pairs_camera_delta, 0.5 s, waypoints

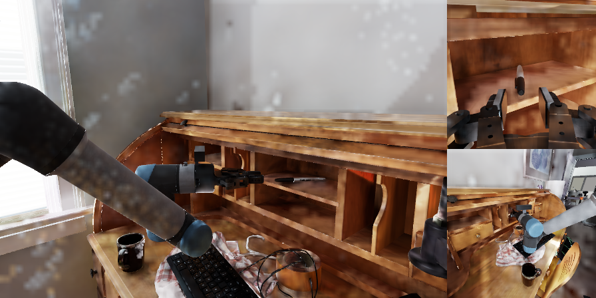R 82 74 738, 100 -1 7, 7 16 -98, 31. Camera 457, -2 -99 -17

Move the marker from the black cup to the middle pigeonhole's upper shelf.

position x=-19 y=-6 z=-2 rotation rx=+0.4 ry=+0.0 rz=-0.2 grip=+1
